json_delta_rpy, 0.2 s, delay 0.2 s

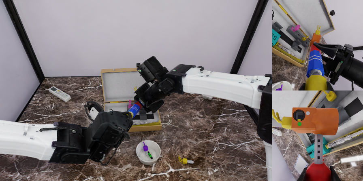R 348 -10 152, 39 43 -82, -50 -65 -58, 30. L 236 35 201, 86 -34 -37, 21 -43 88, 30. Camera -169 -1 663, 76 0 -65, 0 -100 -1

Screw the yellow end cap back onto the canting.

{"right": {"position": {"x": -1.0, "y": 0.3, "z": 0.2}, "rotation": {"roll": -0.1, "pitch": -0.1, "yaw": -0.3}, "grip": 0.18}, "left": {"position": {"x": -0.6, "y": -0.8, "z": -0.1}, "grip": 0.19}}
